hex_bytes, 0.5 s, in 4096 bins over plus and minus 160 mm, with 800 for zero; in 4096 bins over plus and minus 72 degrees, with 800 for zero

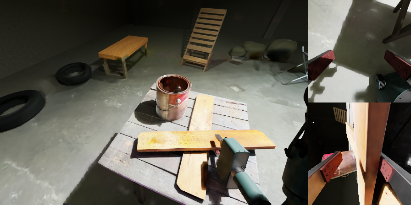R 263 494 291, 0 38 93, -1 93 -38, 54. L -412 860 119, -1 90 44, 100 2 -2, 86. Base. Camera 553, 0 67 74, 100 0 0

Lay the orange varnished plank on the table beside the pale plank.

7FE7E280780A7FD7F5FFF800800800800800800000800800800
